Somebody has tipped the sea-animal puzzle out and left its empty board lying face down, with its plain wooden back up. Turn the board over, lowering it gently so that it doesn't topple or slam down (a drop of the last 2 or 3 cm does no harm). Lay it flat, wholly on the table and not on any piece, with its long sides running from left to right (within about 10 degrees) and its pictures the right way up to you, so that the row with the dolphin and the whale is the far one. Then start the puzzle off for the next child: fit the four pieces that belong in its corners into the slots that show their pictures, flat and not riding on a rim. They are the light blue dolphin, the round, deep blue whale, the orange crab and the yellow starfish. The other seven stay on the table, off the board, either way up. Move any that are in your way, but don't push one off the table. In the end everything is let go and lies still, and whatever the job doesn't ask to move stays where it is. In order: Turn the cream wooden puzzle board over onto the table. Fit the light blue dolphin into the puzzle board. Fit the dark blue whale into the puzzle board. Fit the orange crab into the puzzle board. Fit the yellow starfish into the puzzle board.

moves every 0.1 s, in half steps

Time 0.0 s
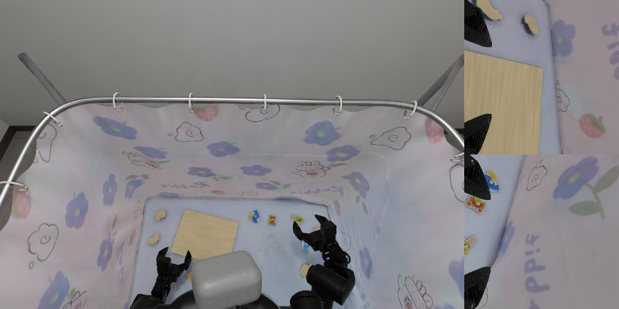C561 R579777326478557579596498528092e568770208 L437815299510559580599502486093e420740170

R472514504498492500460 L506504496496500500495
R446526505496484500460 L510510493494502500495
R432536506494482502460 L516508495494502500500e467500512
R456524503496488502479 L510506497e459498513
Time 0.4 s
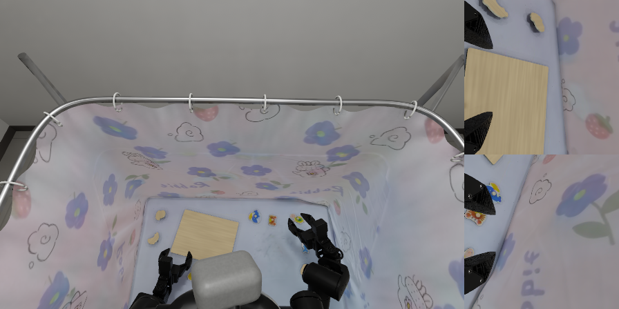C561 R570782328470559575593500537051e569769207 L438817297510562577599501486088e417740171

R456524503498488502492e523492491 L514504497496504502500
R444530506496484500500e532490494 L514508493494502500500
R436538502494480500500 L516508493494502500500
R456524503496488500500 L510506497e481502511
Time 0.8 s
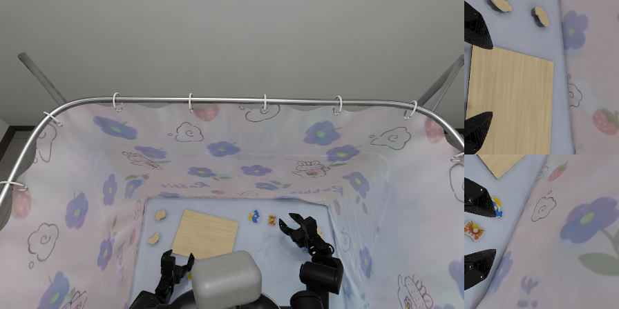C561 R559787329462560570588501547047e573768207 L441819296511566575599502485088e414741172

R456524505496488500500 L510504497496502500500e477504513
R444528510496484500500 L512508495494504500500
R434534508496482502500e527496518 L516510495492502501500
R456520505498488502500e527494510 L510504497
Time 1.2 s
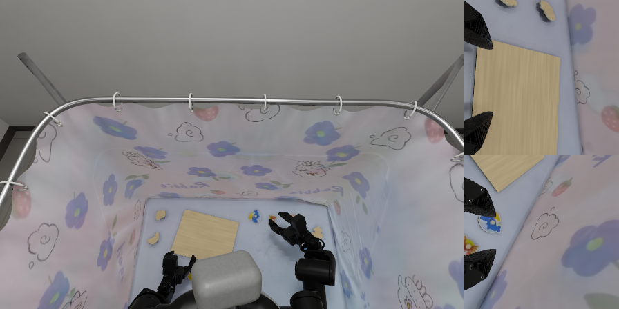C561 R548792330454561565583503555047e576768210 L443821294511569571599501483088e412742174

R460522503496486500500 L512502499498502500500
R444528508496484500500 L512508493494502502500
R432532508496482502500 L514510493492502503500
R456520505498488500500 L510502499e489506511
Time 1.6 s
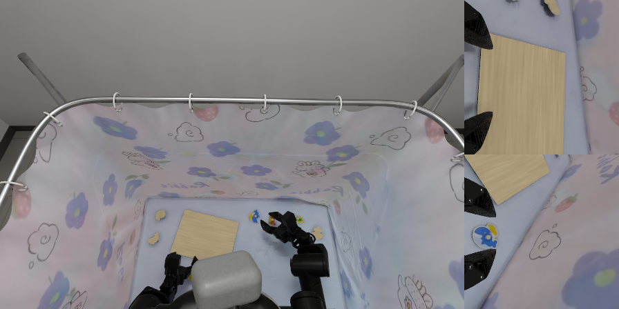C561 R538798331448562558577505564047e578768214 L445823293511572568598502482088e412744175

R458522505498488500500 L512504499498500498500e489506511
R444528508496484500500 L514508495494502500500
R434534508496480500500 L513512491492502501500
R458520507498488500500 L510504499
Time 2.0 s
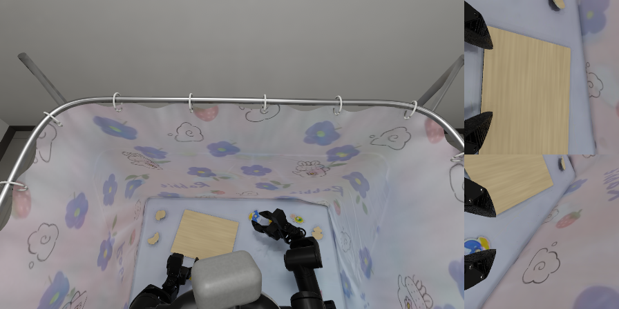C561 R527803332441563551569507572047e579769220 L447824292512575565598501481088e411745177

R460522505496488500500 L510506497496502500500
R444528508496484500500e509502540 L512510493494502502500
R434532508496480502500 L514508495494502502500
R458520505498488500500 L512504497
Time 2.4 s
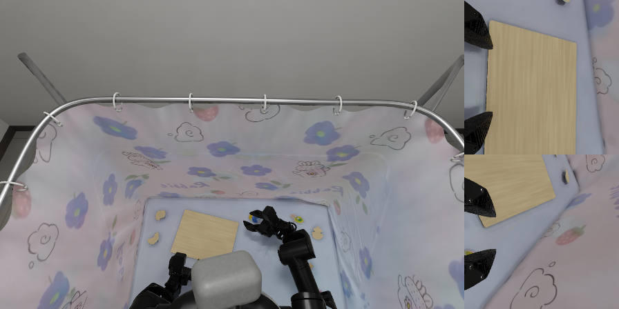C561 R517808333436564543561509578047e579769227 L449826290511578562598502480088e412747179

R460522507498488500500 L512504497496500500500
R444528508496484500500 L512508493494500500500
R436534508496482500500 L516508495494502498500e499516516
R456518507498488500500 L510504499e495510514
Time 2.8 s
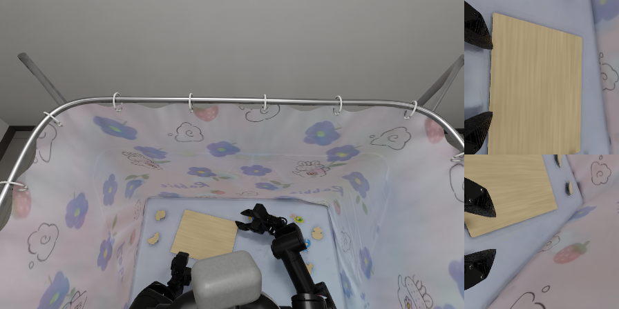C561 R506813334431564534553511584047e578770234 L451828289512580559598500480088e412749180

R458522505496488500500 L508506497496502502500
R446528507496484500500 L512510493492502503500
R434532508496482500500 L516510493492502501500
R458520507498488500500 L510504501
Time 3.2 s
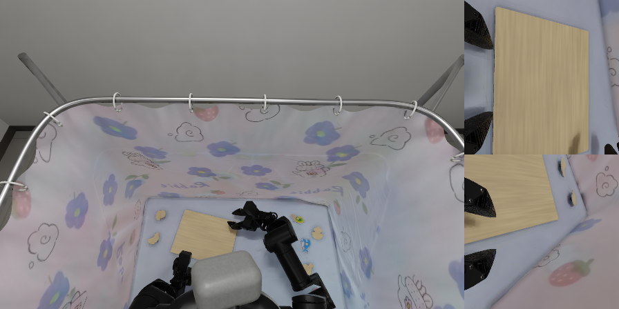C561 R496819335428565525544514589047e574770242 L453830287512583555598501478088e413752182

R458520507498488500500 L510506497496500500500
R446528509498484500500 L512510493494500500500
R438530508496482502500 L514510493494502500500e499514516
R460522507496488500500e493490543 L510506495e495510514
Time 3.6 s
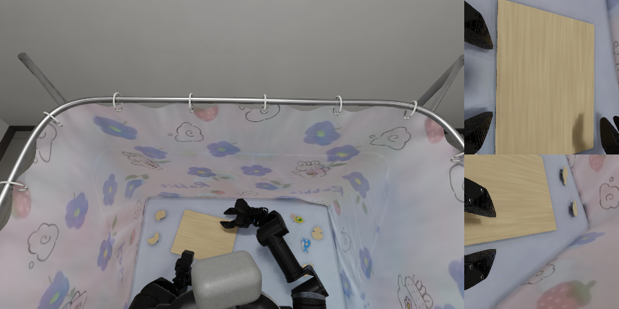C561 R485824336425564516534517593047e570770250 L455832286512585552597500478088e414754184

R468518506498492500500e496488538 L506506498496502500500
R470516506500490498500 L508508496494500500500
R470516502498490498500 L506506500
R474510504498492500500 L506504500498500500500
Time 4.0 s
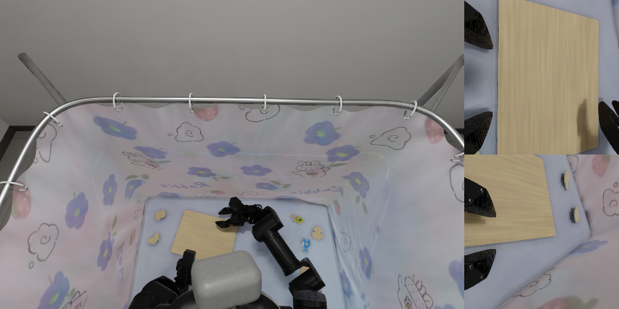C561 R479827337424564510528518594047e568768257 L457833285511586549597500477088e415756185

R480510505 L504504498e493504510
R484510505500496500500 L504502498e491504511
R486508503e505490522 L502502500498502500500
R492506503500496500500e509488523
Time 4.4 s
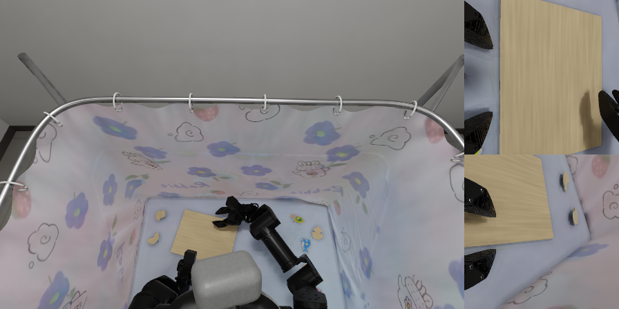C561 R476828337423564508525518595047e566767260 L457833285512587548597500477088e414756186

R496506502 L500500502
R492506503498496498500 L502502500
R488506501 L502502500498500502500
R492502503 L502502498
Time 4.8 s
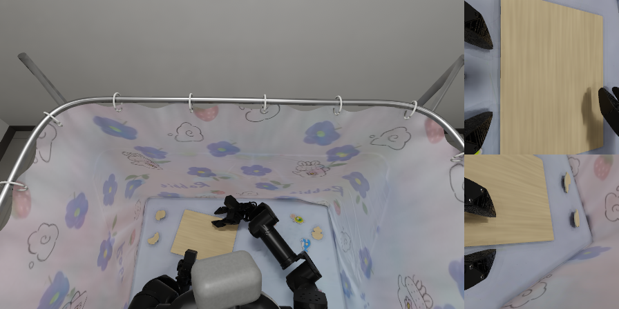C561 R474829337424564506523519595047e566766263 L457834284511587547597500477088e415757187

Re509494509
Re511494509 Le490500505
R504502502 Le490500505
hold
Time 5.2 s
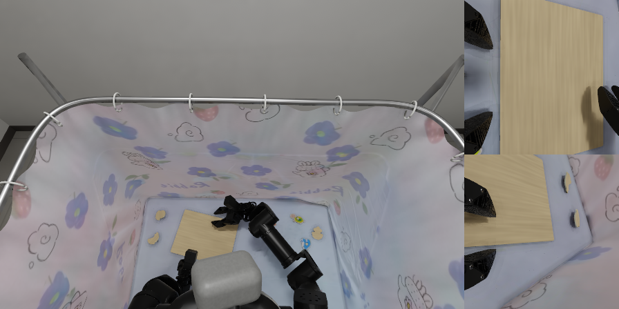C561 R474829337424564506523519595047e567765264 L458834284511587547597500477088e414757188

hold
hold
hold
hold
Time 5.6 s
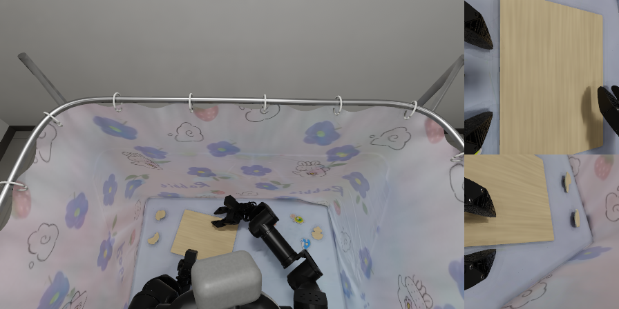C561 R474829337424564506523519595047e567765264 L458834284511587547597500477088e414757188

hold
R496502502 L498502504
R492502503 L495502508
R490502503 L493502510
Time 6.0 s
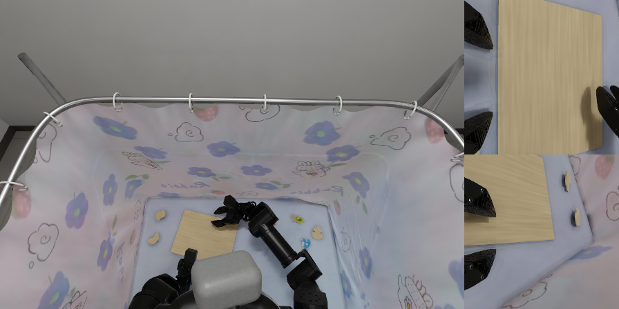C561 R474830338424564506523519595047e566765264 L457834286511587547597500477088e414757188

R490502503 L491504509
R490504503 L493504508
R490504501e505492514 L493504508
R492504501e507490514 L493504508
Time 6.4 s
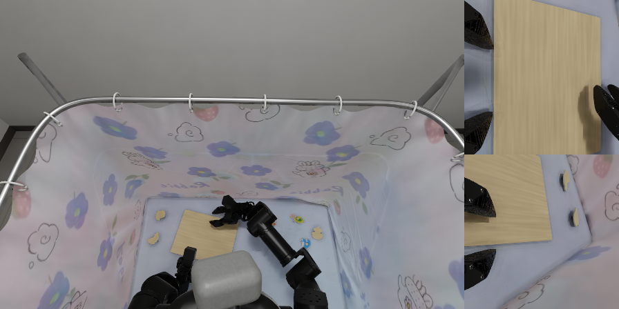C561 R471830338423564506524519595047e565764265 L456835287511587547597500477088e414758190

R500508502 L494506504
R498510500 L496508500
R498510498 L498508500
R498506498 L500506500
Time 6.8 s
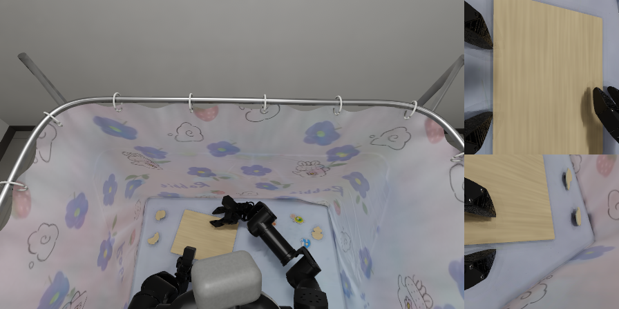C561 R472832338424564506523519595047e566764267 L456836288511587547597500477088e413758190

R498506500
R498506500e507492510 Le490498503
R498506498e509492511 Le488498503
R502506500
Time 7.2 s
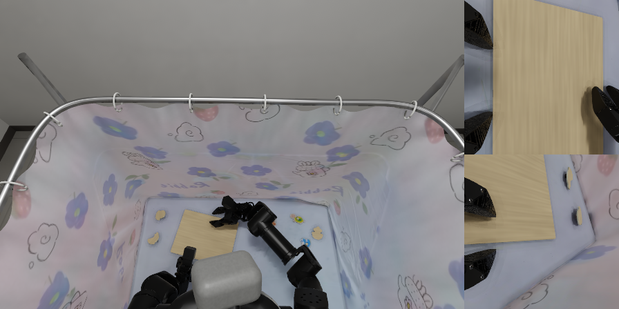C561 R471833338424564506523519595047e566763268 L456836288511587547597500477088e412758191

R500506498
R500506500
R498506500
R498506498
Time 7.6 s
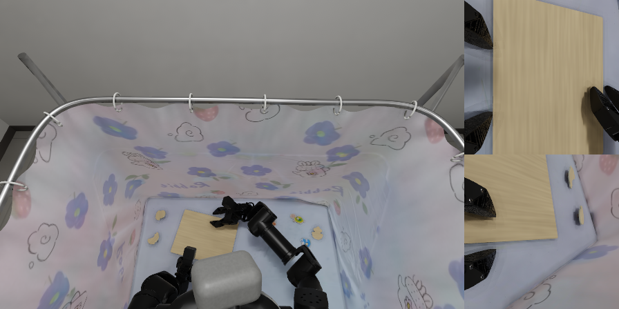C561 R472835339424564506523519595047e566763268 L456836288511587547597500477088e412758191

R498506498
R500508498e505494510
R500500500
R500500500500500500500
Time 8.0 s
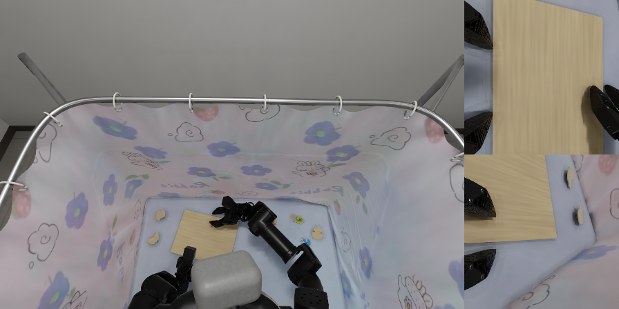C561 R471835339423564506523519595047e567762269 L456836288511587547597500477088e412758191

hold
hold
hold
R497502492 L500512500
